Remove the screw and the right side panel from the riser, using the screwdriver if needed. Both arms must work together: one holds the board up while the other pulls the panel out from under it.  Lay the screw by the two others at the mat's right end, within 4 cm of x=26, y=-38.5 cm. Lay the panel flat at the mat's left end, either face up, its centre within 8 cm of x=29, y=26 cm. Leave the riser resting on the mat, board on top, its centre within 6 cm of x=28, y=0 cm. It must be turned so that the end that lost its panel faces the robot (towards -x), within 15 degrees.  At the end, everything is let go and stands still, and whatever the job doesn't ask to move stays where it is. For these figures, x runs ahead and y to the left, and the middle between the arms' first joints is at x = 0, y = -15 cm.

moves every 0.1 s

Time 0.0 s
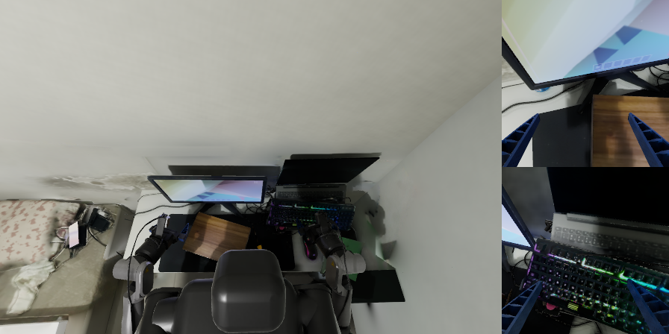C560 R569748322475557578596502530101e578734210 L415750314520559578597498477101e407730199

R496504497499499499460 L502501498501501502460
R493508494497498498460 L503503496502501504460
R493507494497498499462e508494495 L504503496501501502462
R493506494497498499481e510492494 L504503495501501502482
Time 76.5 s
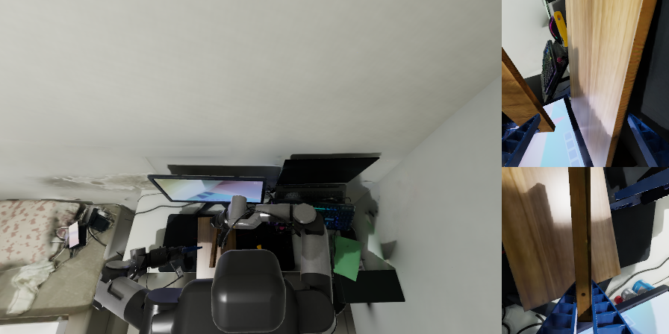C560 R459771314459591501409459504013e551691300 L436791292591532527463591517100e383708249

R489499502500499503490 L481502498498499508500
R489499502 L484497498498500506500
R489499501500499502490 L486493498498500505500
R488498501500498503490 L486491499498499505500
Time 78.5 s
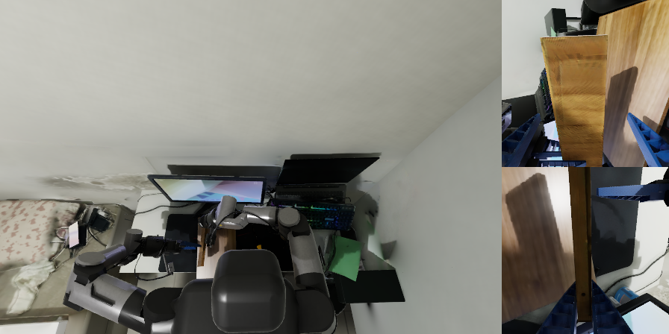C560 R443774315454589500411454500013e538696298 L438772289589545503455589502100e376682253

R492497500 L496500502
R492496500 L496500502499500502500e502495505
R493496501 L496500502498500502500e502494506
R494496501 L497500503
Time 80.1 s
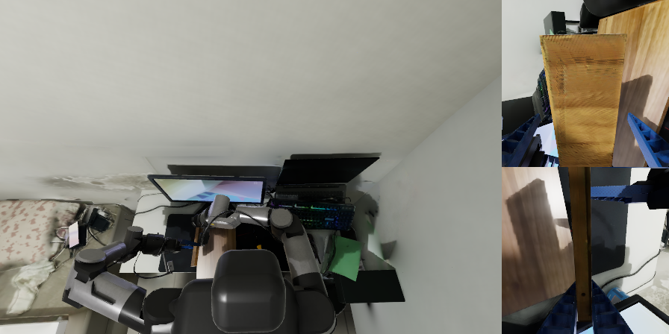C560 R436771315453588500412453500013e531694297 L438771289588547500453588501100e377680255

R498498500
R499498500
R499498500
R499498500
hold
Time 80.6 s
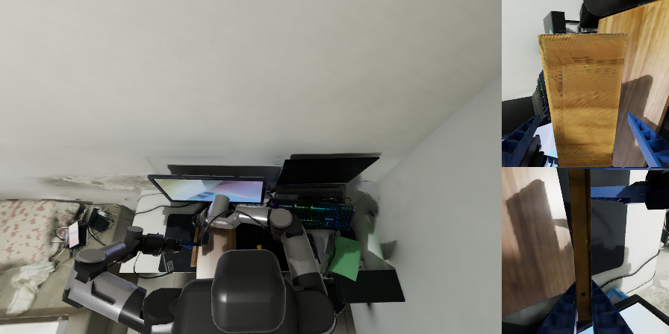C560 R435771315453588500412453500013e531694297 L438771289588547501453588501100e377680255

hold
hold
hold
L500500500499500500460
L500500500499500500460
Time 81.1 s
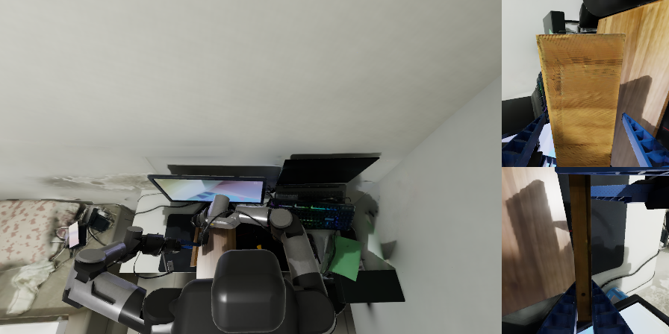C560 R435771315453588500412453500013e531694297 L438771289588547501453588500077e377680255

L501499500500500499460
L501499500500500499460
L501500500500500500460
L501500500500500500460
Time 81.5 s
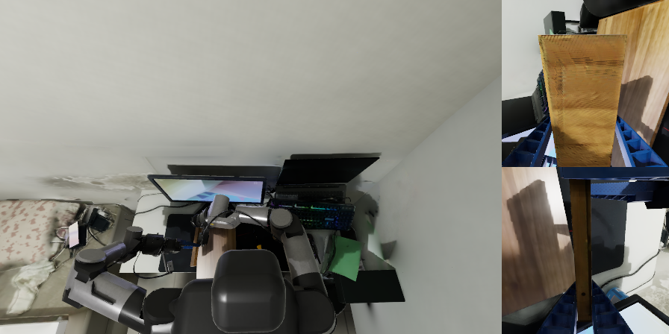C560 R435771315453588500412453500013e531694297 L438771289588547501453588500065e377680255

L501500500500500500460
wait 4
R500500500500499500527
R500500500500499500527
R500500500500500500522
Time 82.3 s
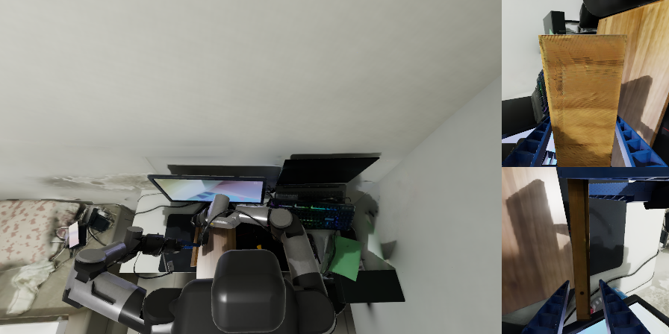C560 R435771315453588500412453500036e531694297 L438771289588547501453588500065e377680255

R501501500500500500505
hold
hold
hold
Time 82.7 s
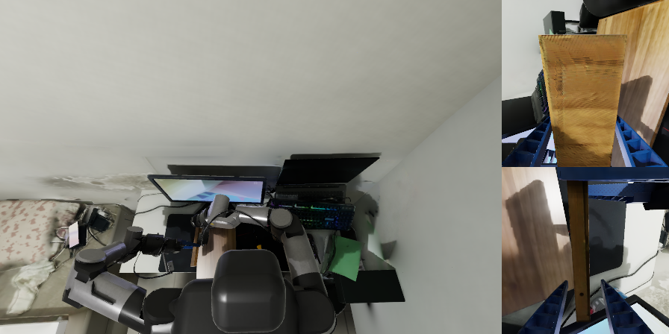C560 R435771315453588499412453500039e531694297 L438771289588547501453588500065e377680255

R504496503
R506491506
R504491506
R505490504 L500500501
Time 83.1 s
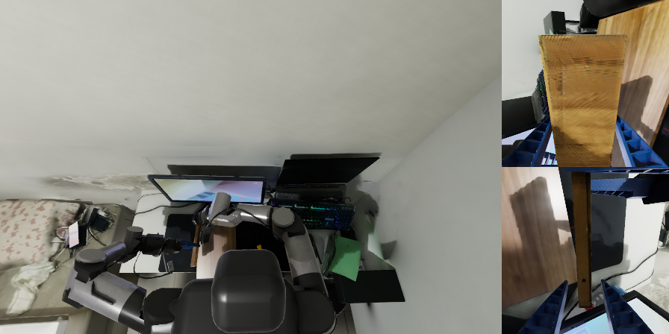C560 R437768316453588500412453500039e533693298 L438771289588547501453588500065e377680255

R508489502
R509487504 L499500501
R509488504 L499500501500499501490
R509488504 L499501501
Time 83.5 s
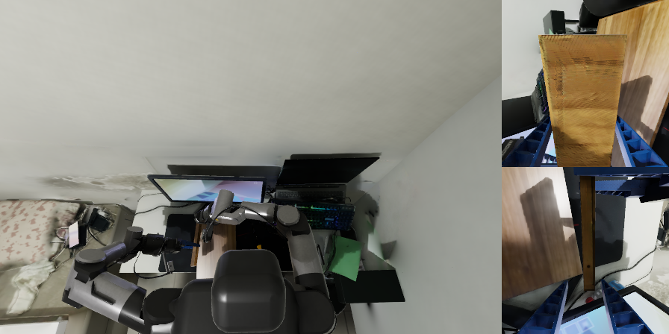C560 R441764318453588500412453500039e536691299 L438771289588547501453588500065e377680255

R506492502
R506492501 L498501501499498501490
R509491500 L497501501499497501490
R511489501 L497501500499497501490
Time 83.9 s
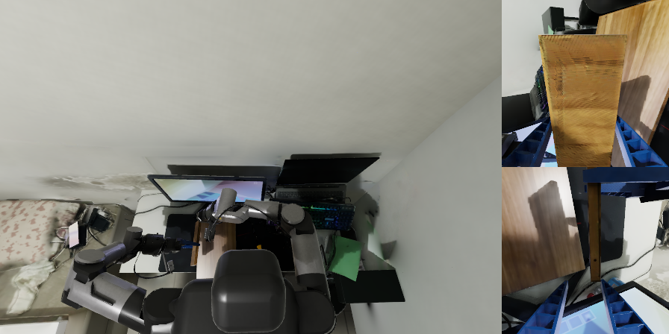C560 R444761318453588500412453500039e540689300 L437771290588548503452588498065e376679254

R511489500 L497502499499497501490
R511489500 L497503499499497502490
R512489501 L497503499499497502490
R512489501 L497502499499497501490
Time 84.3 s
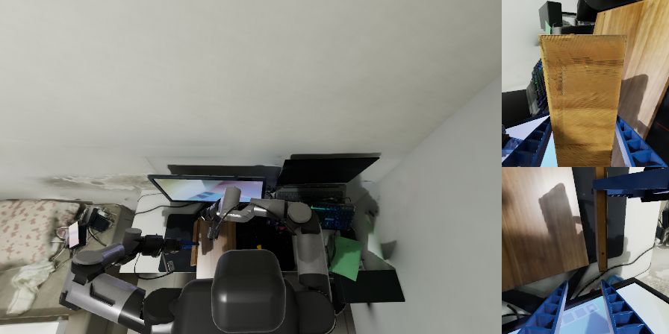C560 R449757318453588500412453500039e545687301 L437771290587549506451587496065e376679253

R507492501 L498502499
R507493499 L497503499499497502490
R510492497 L496503500499495503490
R513491498 L495503500498494502490
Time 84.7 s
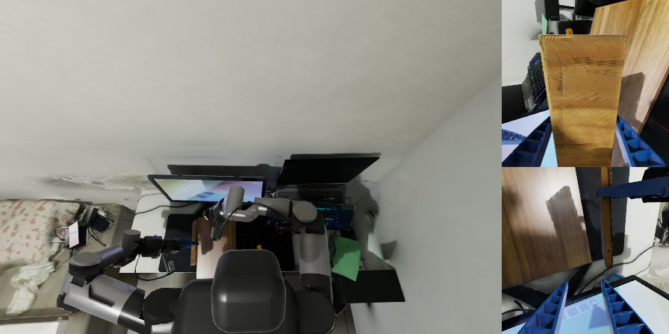C560 R453754318453588500412453500039e549685301 L435772291585551510449586492065e375677252

R512491498 L495503500498495502490
R512491498 L495504500498495503490
R512491498 L495503500498495503490
R510492499 L496502499499496502490
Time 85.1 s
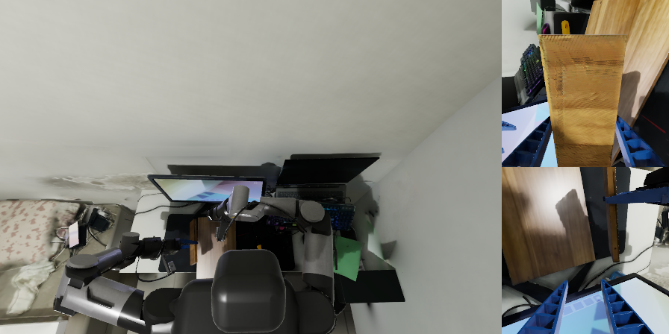C560 R457751317453588500412453500039e555683302 L434773292583554514447584487065e375676250

R510493498 L493504501498493503490
R511492497 L491506502497490505490
R513491498 L490506502497488505490
R509494499 L494504500498492503490
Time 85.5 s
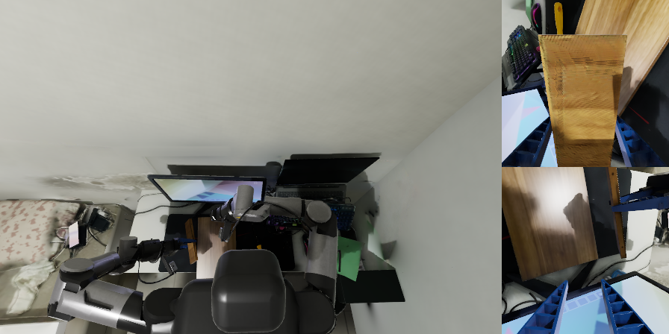C560 R462749316453588500412453499039e559681301 L430775293577559523445580478065e374673247

R504497500 L492505501497491504490
R502498499 L489506504497487506490
R502498499 L490505502497489505490
L490505501497489505490
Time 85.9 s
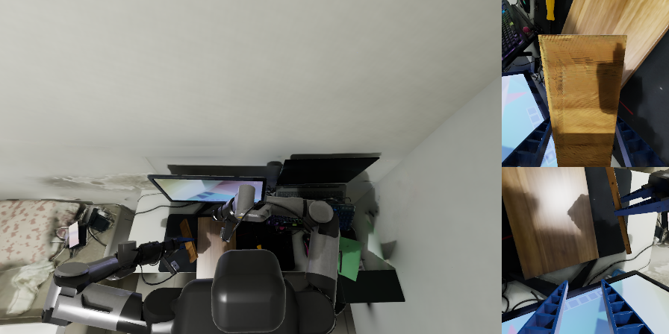C560 R463748316453588500412453499039e560681301 L426777295569565532444576466065e373671244

L488507504497486506490e498495487
L490506501497489505490
L491505501497489505490
L488506503496487506490
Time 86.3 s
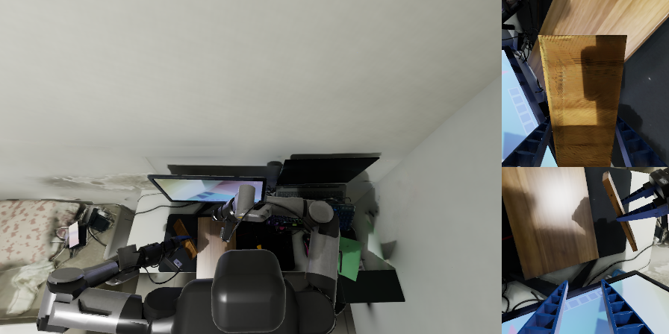C560 R463748316453588500412453500039e560681301 L422779297559571540445571455065e373670240

L491505501496489505490
L490506501497489505490
L488507502497487506490
L490506500496488505490
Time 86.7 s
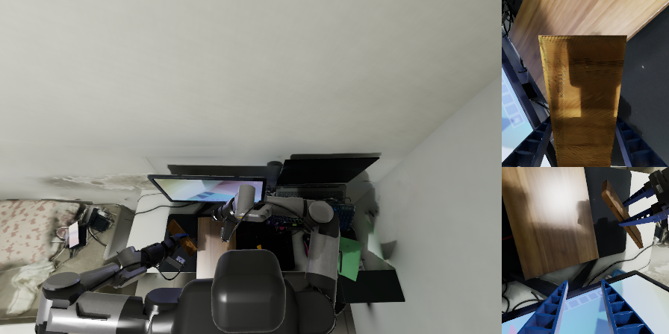C560 R463748316453588500412453500039e560681301 L417782299544577546449564442065e372670236

L491507498495491505490
L493509497495494506490
L495506498497496505490
L494503499499496504490e499512483
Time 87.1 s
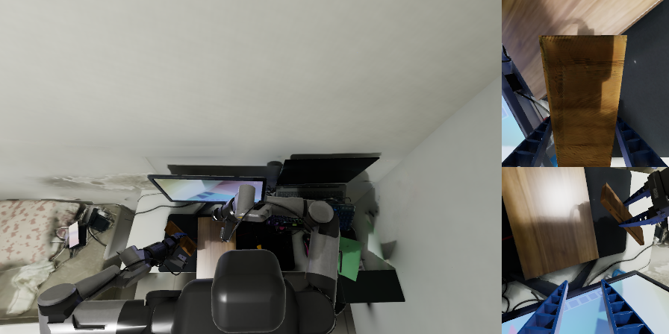C560 R463748316453588500412453500039e560681301 L414784300535582546450557435065e372675230

L491506498497500506490
L492510497495504508490
L493507500496504507490
L493508499496507506490
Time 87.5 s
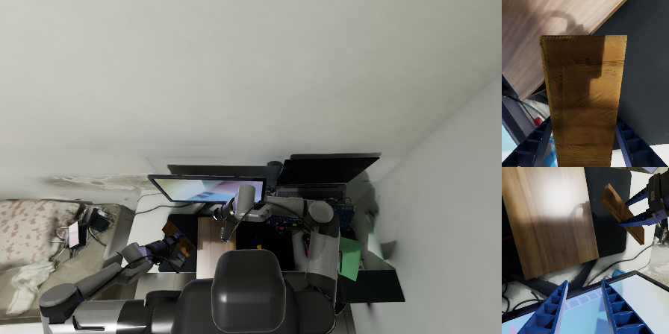C560 R463748316453588500412453500039e560681301 L411787299529587540442549435065e372677231

L491510497494511508490
L492508499495509507490
L494507500495510507490
L491511497494512508490
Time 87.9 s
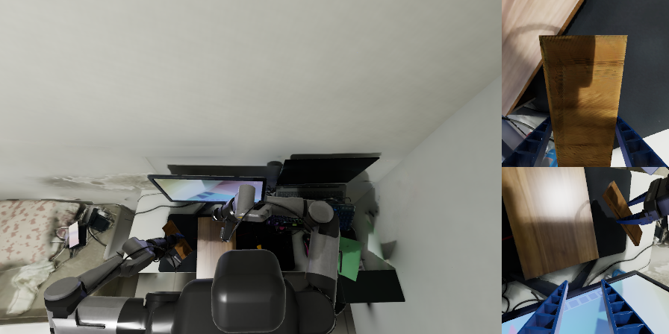C560 R463748316453588500412453500039e560681301 L407791298525593528428537441065e372678235

L493508499495509506490
L493508498495509507490
L491510497494512508490
L493508499495509507490
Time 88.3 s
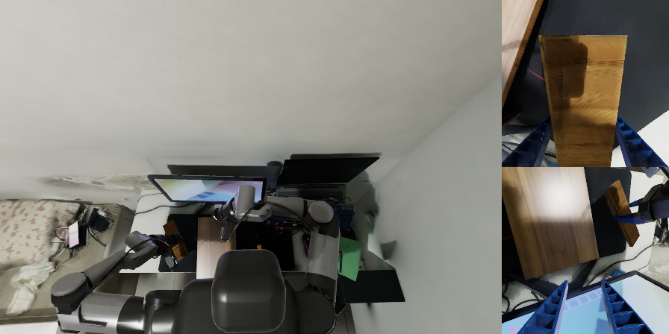C560 R463748316453588500412453500039e560681301 L404795297518597518417525450065e372682239

L494507499496508506490
L493508498495510507490
L492508497495509507490
L496504499497506504490
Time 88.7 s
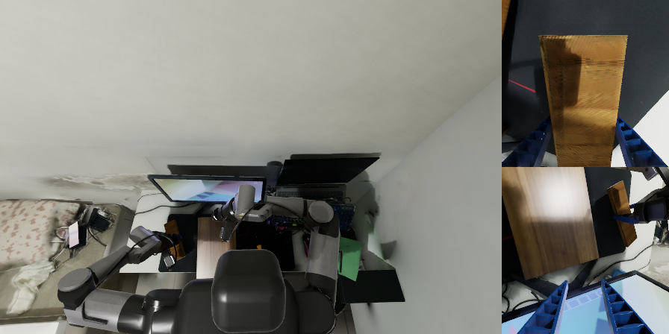C560 R463748316453588500412453500039e560681301 L401797297512599511410515459065e373686242

L496505498497506504490
L494506498496506505490
L495506498496506505490
L495506499497506504490
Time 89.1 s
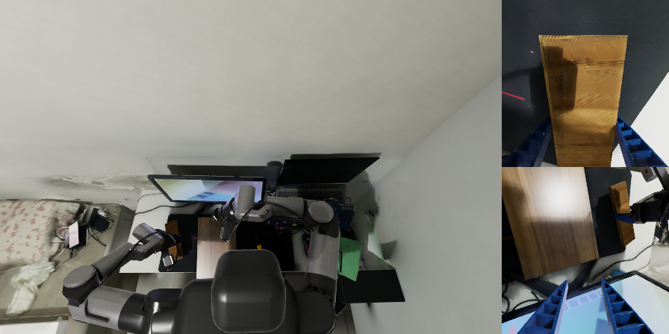C560 R463748316453588500412453500039e560681301 L400799297507600506407509465065e374689244

L497505498498505503490
L497504498498504503490
L497504498498503502490
L497505498498503502490
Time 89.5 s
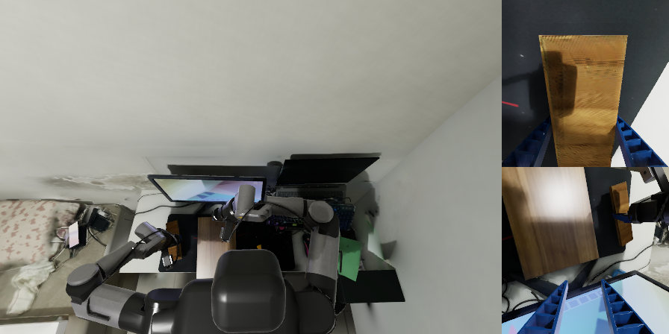C560 R463748316453588500412453500039e560681301 L398801297504600503405505471065e375691246

L497505497498503502490
L498504498498503502490
L497504498498503502490
L498503499499502502490
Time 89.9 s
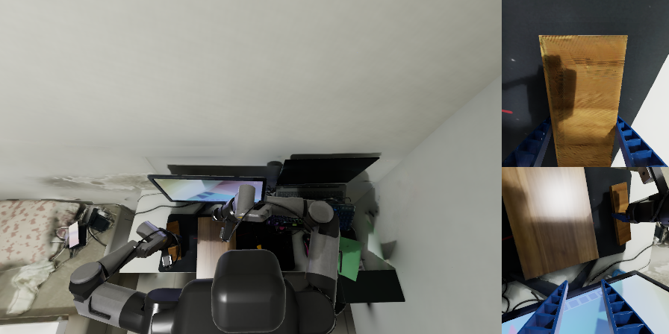C560 R463748316453588500412453500039e560681301 L398803297502600501404502474065e376692247

L498504498
L499504498499501501490
L498505498
L498505498499502501490
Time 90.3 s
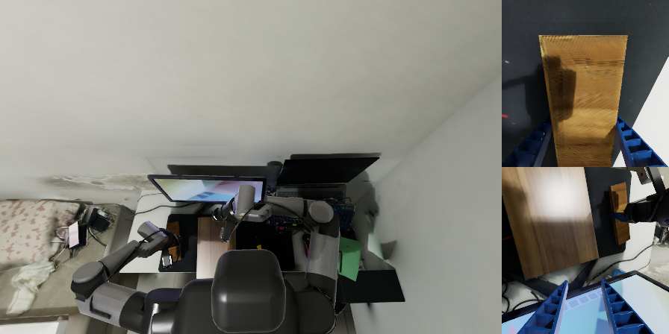C560 R463748316453588500412453500039e560681301 L397805296501600501403501475065e376694247

L499503498
L500502498
L499502499
L499502499
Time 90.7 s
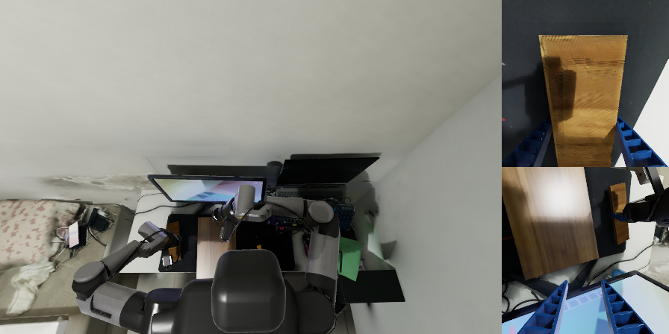C560 R463748316453588500412453500039e560681301 L397806296501600501403501475065e377694247

hold
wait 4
L500501499
L500502499
L500503499
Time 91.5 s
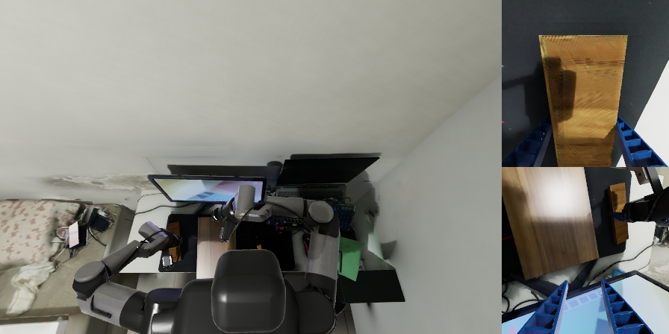C560 R463748316453588500412453500039e560681301 L397806296500600500403500476065e377695248

L499503499
L500503499
L500503499
L500503499
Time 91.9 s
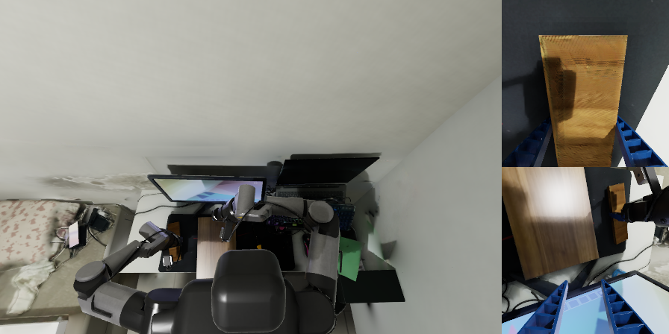C560 R463748316453588500412453500039e560681301 L397807296500600500403500476065e377696248

L500503499
L499504499
L500504499
L499503498
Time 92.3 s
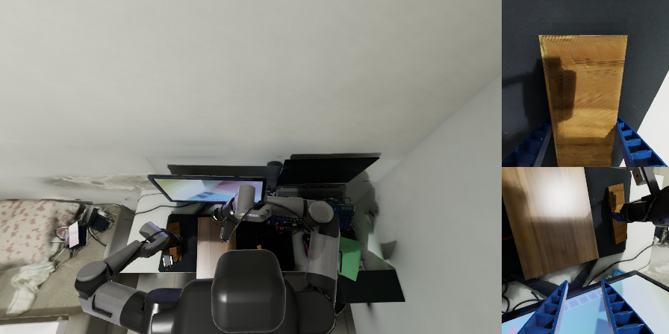C560 R463748316453588500412453500039e560681301 L397808296500600500403500476065e377696248

L500503498
L500500500
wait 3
L500500500500500500520
L500500500500500500520
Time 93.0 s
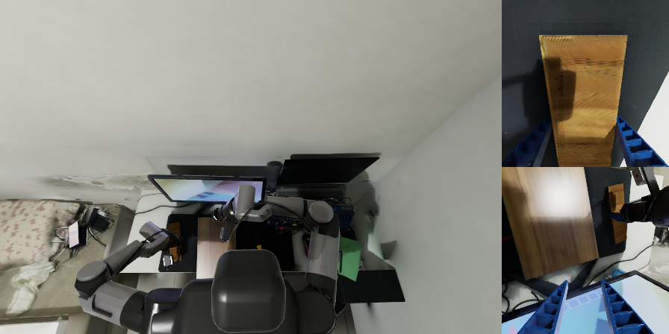C560 R463748316453588500412453500039e560681301 L397808296500600500403500476074e377696248

L500500500500500500518
hold
hold
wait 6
L500494500
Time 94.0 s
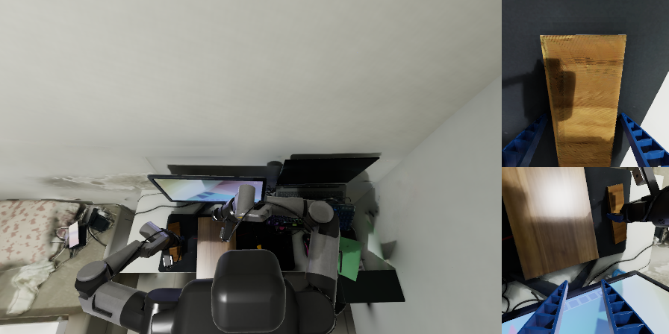C560 R463748316453588500412453500039e560681301 L397808296500600500403500476084e377695248

L500487500
L499473500
L499463501
L499456502
